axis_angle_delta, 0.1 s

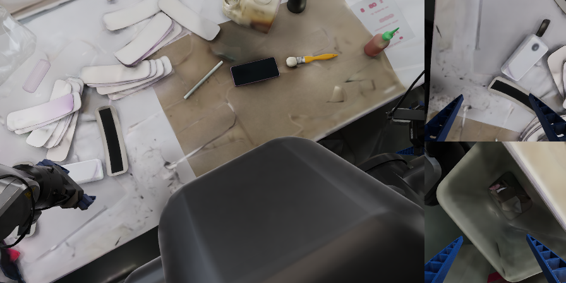R 5 -604 86, -9 12 -99, 78 -61 -14, 100. L 308 307 171, 0 0 -100, 93 37 0, 100. Camera 138 -11 905, 15 -8 -99, -46 -89 0

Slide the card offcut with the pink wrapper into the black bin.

right position: -2.5 -1.4 0.7; rotation: -0.14 0.99 0.01 2.4; gripper: 10.1
left position: 0.0 0.0 0.0; gripper: 10.0
